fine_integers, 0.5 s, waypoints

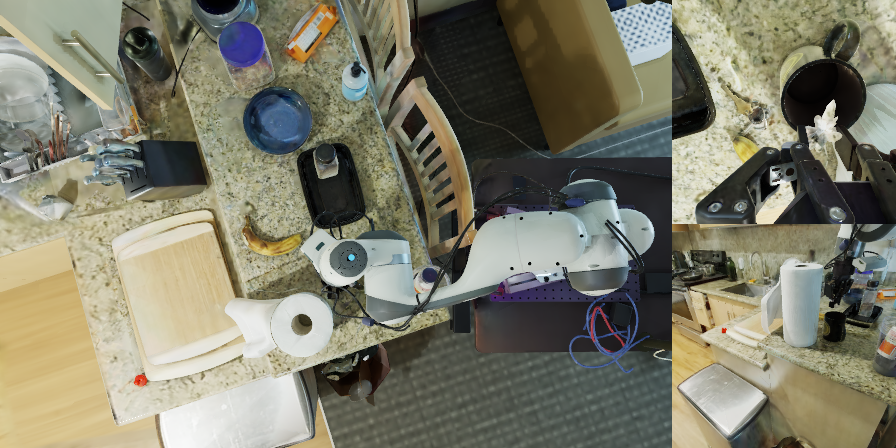R 629 78 138, 11 3 -99, -1 100 3, 29. Camera 620 136 1557, 0 -12 -99, -100 -1 1
62923,7808,13815,-104,30336,467,2865

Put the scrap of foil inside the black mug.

61259,8481,14008,-421,30597,346,0
